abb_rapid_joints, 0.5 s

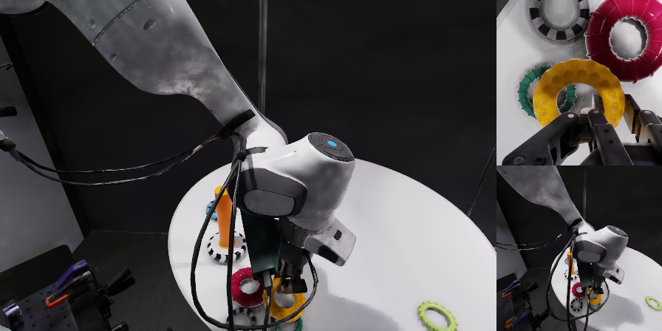R joints -20 31 -11 -117 22 139 -11, 494 -266 45, -3 18 -98, 58 81 13, 26. Camera 188 -487 535, 61 63 -48, 71 -70 -1
MoveAbsJ [-20.1,31.4,-10.6,-116.7,21.7,139.0,-11.0], vmax, fine, tool0;
g_MoveTo 25.6;

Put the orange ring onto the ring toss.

MoveAbsJ [-14.7,13.9,-14.2,-121.7,11.3,130.2,0.0], vmax, fine, tool0;
g_MoveTo 0.4;
